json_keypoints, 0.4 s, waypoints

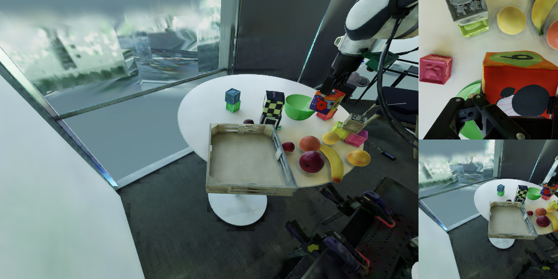R 516 -262 163, -3 2 -100, -2 100 2, 68. Camera 315 438 493, 58 -39 -72, -55 -83 0
{"arm": {"points": [519.3, -264.3, 282.5, 516.7, -306.3, 161.8, 514.8, -218.2, 163.3]}}

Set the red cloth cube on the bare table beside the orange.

{"arm": {"points": [518.4, -200.1, 259.9, 515.0, -231.4, 139.9, 521.2, -168.7, 139.9]}}
